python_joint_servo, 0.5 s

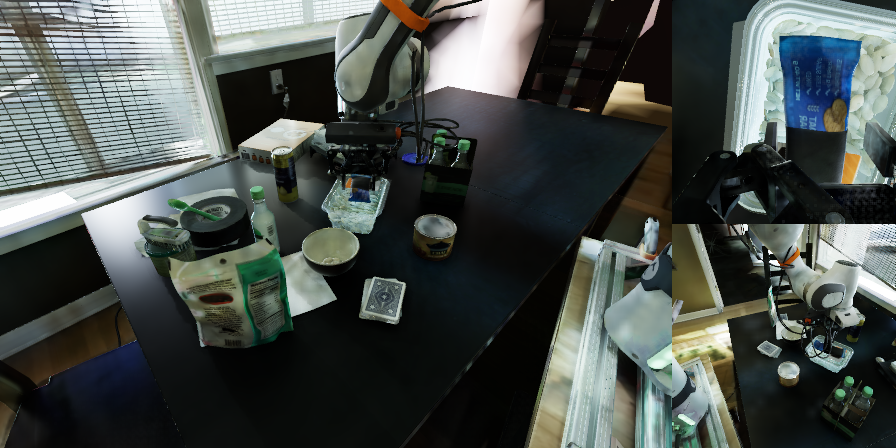R joints -5 26 -2 -121 1 146 53, 576 -65 89, 0 0 -100, 85 52 0, 66. Camera 192 502 480, 51 -63 -59, -79 -61 -4
arm.servo_j([-0.086, 0.446, -0.027, -2.110, 0.011, 2.550, 0.921])
arm.gripper.move(0.066)

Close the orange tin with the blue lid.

arm.servo_j([-0.073, 0.464, -0.040, -2.093, 0.028, 2.553, 0.896])
